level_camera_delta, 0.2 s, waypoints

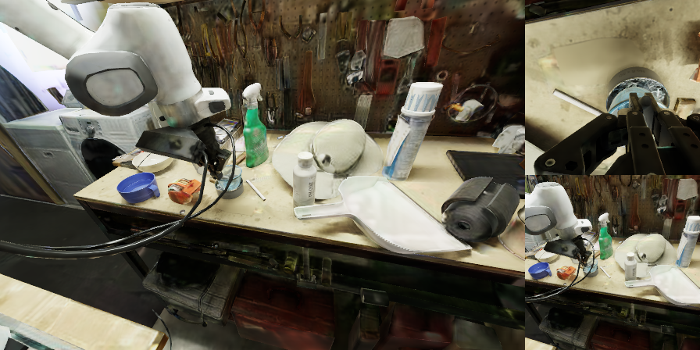R -142 282 429, 10 98 18, -89 0 46, 10. Camera 378, -4 56 83, 100 8 0

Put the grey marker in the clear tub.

R493502499500500500490
